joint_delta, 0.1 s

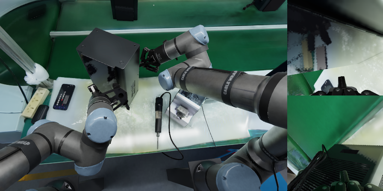R joints -66 -107 -118 -14 127 79, 535 -62 170, 13 71 -69, -66 -45 -60, 1. L joints -116 -83 -144 -7 118 46, 389 131 177, 68 19 -71, -61 -37 -69, 1. Camera 77 0 753, 44 -10 -89, -11 -99 5

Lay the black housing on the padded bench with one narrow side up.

R503464549457529460499 L493473480574500474499
